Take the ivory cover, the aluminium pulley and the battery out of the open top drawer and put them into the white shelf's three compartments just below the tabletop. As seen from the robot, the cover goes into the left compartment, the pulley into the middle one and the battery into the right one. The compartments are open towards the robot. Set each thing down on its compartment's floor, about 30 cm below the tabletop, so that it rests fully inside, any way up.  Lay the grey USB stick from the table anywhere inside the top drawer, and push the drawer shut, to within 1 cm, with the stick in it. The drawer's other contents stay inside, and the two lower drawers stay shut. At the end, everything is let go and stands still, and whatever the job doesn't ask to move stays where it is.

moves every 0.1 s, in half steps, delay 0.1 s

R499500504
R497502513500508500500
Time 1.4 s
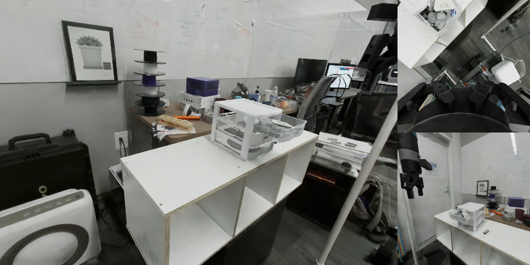C522 R598515349501600500600499494085

R494504528500516500500
R491508543502526500500
R488512556502532500500
R487516569502540500500
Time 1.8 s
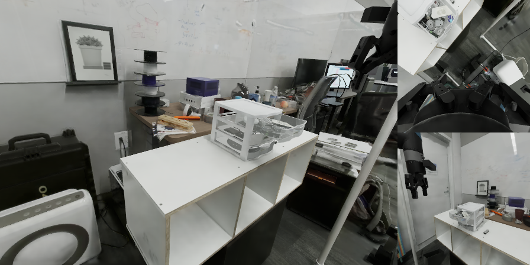C522 R596516356501600501598499480085

R485520577502546500500
R484524586502550500500
R481530590502554500500
R480536595502556500500
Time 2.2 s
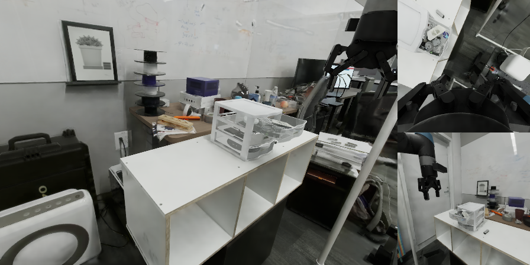C522 R593520371502600502587500451085

R481540597504558499500
R481546597504558499500
R480550595504558499500
R481552590502556502500
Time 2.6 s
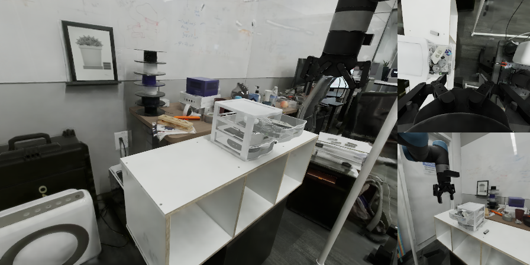C522 R590528389503600504563501422085

R482552584502552502500
R484552575502548502500
R486552567504544501500
R488546556502538502500
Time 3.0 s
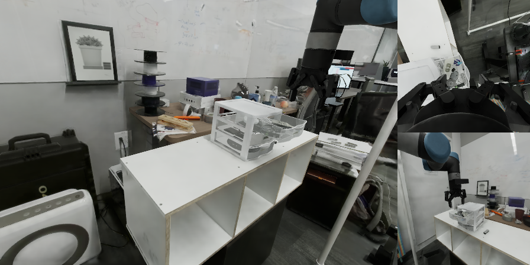C522 R587537404504600505535504407085

R490540545502530500500
R493530534500522500500
R497520521500514500500
R498510509500506500500
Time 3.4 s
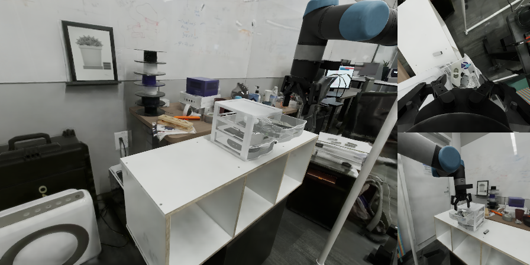C522 R585542411504600506521505402085

R500504502
R500504498
R500504498
R500504498
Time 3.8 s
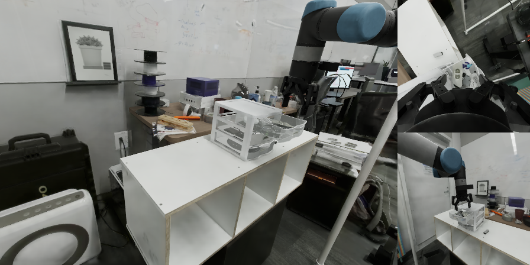C522 R585543411504600506520505402085

R502504498
R502502498
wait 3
R502504498500500500460
R502506498500502500460
R502506498500502500460
R502506498500502500473
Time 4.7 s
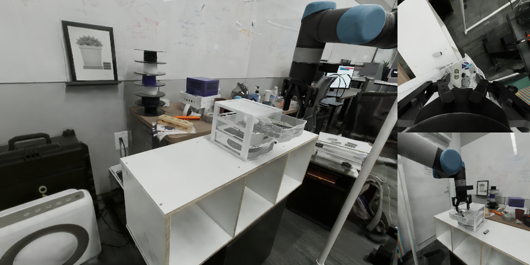C522 R585544411504600506519505402052

R502514498500500500488
R500522500
R500526500
R500526500
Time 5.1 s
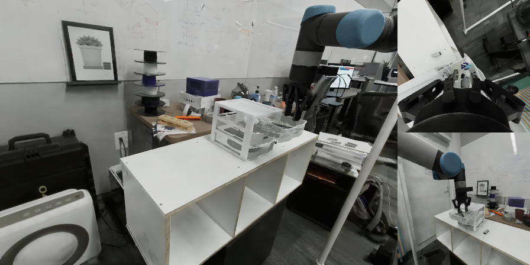C522 R585547411504600506519505402040

R503524495
R506520492
R513512487
R517504484
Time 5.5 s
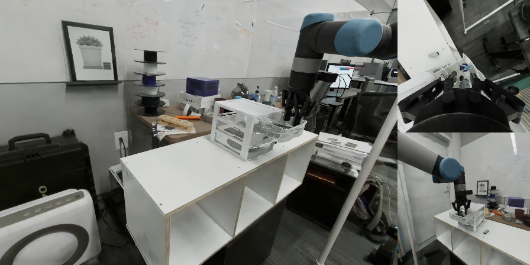C522 R586551409505600506519505402040

R518500480
R516498480
R516498480
R518498482
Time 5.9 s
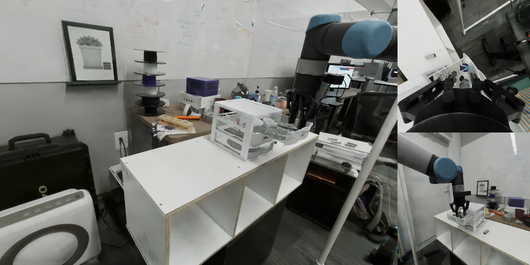C522 R589551406505600505519504402040

R518498482
R516498482
R511498485
R510496490
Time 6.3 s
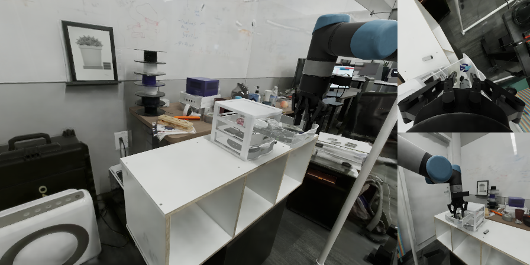C522 R592552402505600505519504402040

R505496497
R502496500
R490486512500500502507
R479474527500500502507
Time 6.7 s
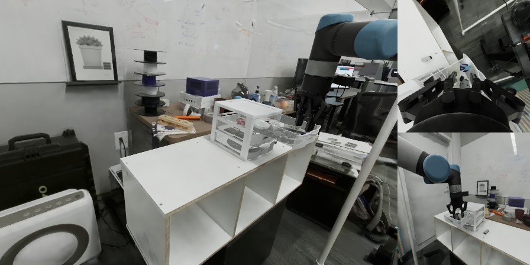C522 R593551402504600506519505402040

R471466537500500502507
R471468537
R481480523
R490490510
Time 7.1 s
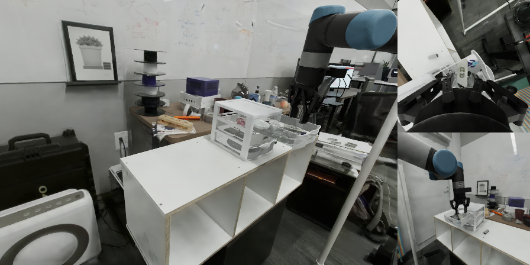C522 R588546408504600506519505402047

hold
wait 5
R500510498
R500518498
R502526498
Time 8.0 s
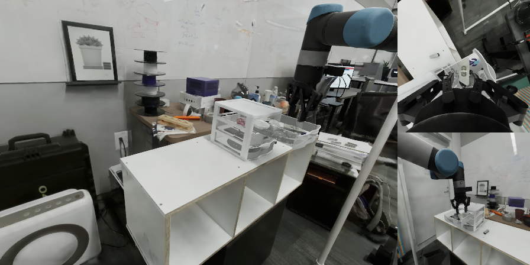C522 R588547408504600506519505402047

R502526498
R502526498500500498500
R502526498
R502524498
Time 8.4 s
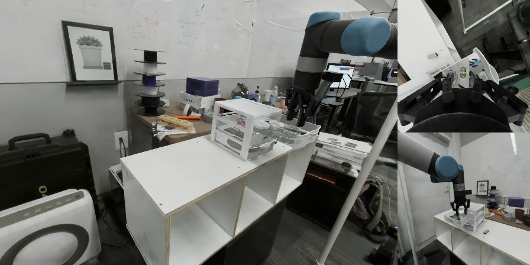C522 R588551408504600506519505402047

R502522498
R502518500
R502516500
R502512498
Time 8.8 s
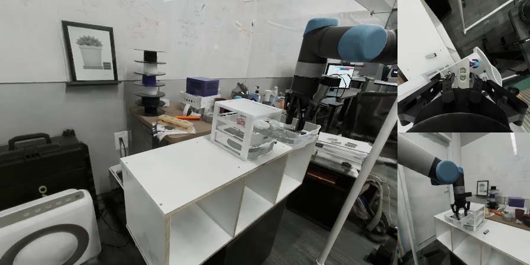C522 R588554408504600506519505402047

R502510498
R502506498
R502506500
R502504498500498500460
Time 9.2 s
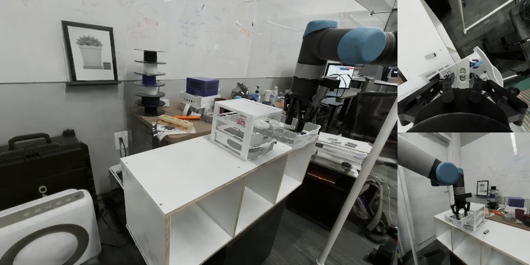C522 R588554408504600506519505402047

R502504498500498500460
R502504498500500500460
R503504497500500498466
R503504497500500498468
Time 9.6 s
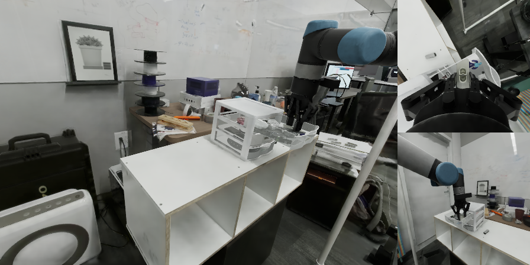C522 R588554408504600506519506402032

R503506497500500500468
R502504498500500500468
R502504498
R502504498
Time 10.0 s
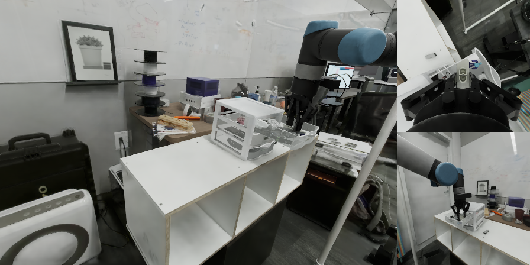C522 R588555408504600507519506402032

R503504497
R503504497
R502488498
R502470498
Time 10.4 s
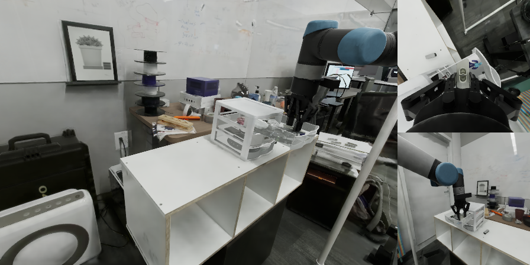C522 R588554408504600507520506402032

R499436494
R496412493502500500490
R475404473512494499490
R459412454522490499490
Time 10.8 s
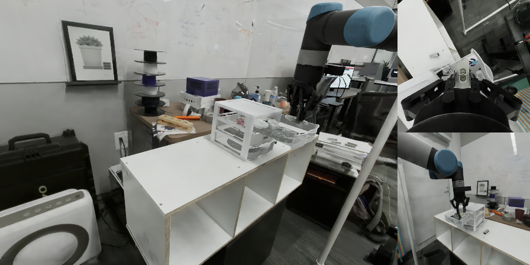C522 R586541407505600508520507402032

R443420437528488498490
R440424435530488497490
R438428434530486497490
R438428434531486499490
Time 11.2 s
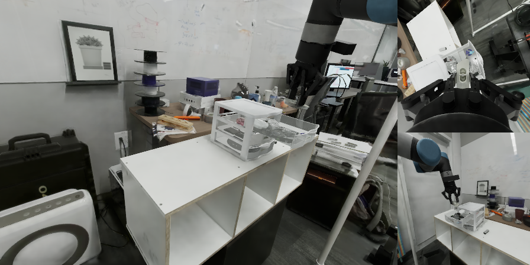C522 R575527395505596527529524407032

R446436440526488498490
R454444449524490499490
R475468471514494499490
R491486486506498501490
